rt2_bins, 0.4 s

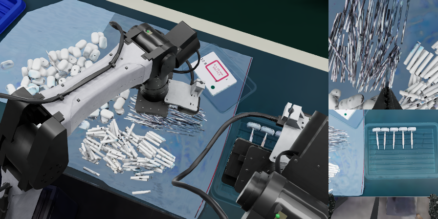R 273 -228 312, 48 -1 -88, -1 -100 1, 94. L 396 21 88, 1 0 -100, -97 -22 -1, 2. Camera 66 -131 890, 38 15 -91, 37 -93 0

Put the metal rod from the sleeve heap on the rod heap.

0 128 128 128 128 128 128 0 129 128 112 127 129 111 255
